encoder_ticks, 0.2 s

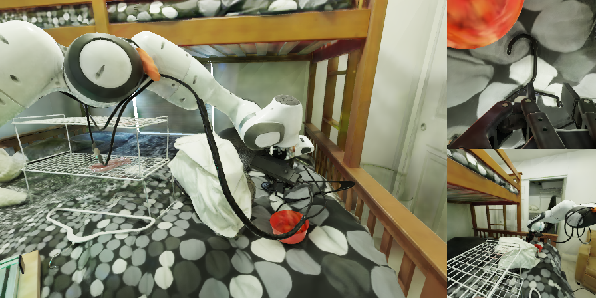R joints 4 54 -11 -70 34 135 -38, 818 -12 123, 26 22 -94, -27 95 15, 35. Camera 228 -480 502, 56 77 -30, 80 -60 -1
2092,2661,1919,1254,2430,3585,1614,35

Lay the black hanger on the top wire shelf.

2104,2706,1904,1317,2407,3568,1648,35
